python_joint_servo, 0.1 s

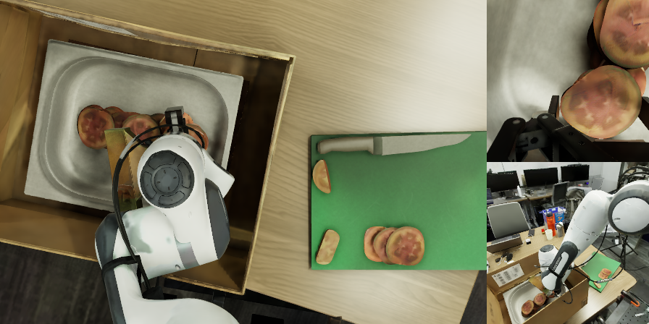R joints 14 34 8 -122 -3 158 97, 524 239 63, 1 9 -100, 96 28 3, 76. Camera 670 83 1256, -13 4 -99, 15 -99 -6
arm.servo_j([0.247, 0.596, 0.145, -2.131, -0.054, 2.758, 1.687])
arm.gripper.move(0.076)

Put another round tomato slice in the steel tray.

arm.servo_j([0.253, 0.599, 0.136, -2.122, -0.057, 2.754, 1.696])
